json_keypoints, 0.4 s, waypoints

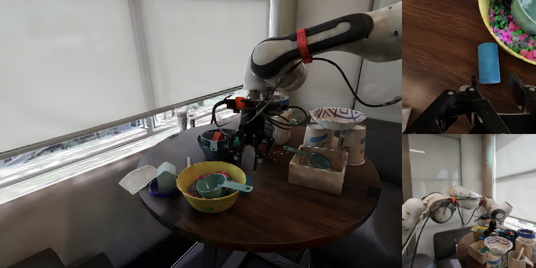R 649 132 49, -23 51 -83, 92 40 -1, 43. Camera 300 616 401, 68 -62 -38, -69 -72 -7
{"arm": {"points": [676.4, 71.3, 148.6, 619.8, 119.3, 49.2, 677.4, 144.6, 48.4]}}

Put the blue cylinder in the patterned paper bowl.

{"arm": {"points": [665.6, 89.5, 120.4, 611.1, 137.9, 20.3, 667.0, 162.0, 20.1]}}
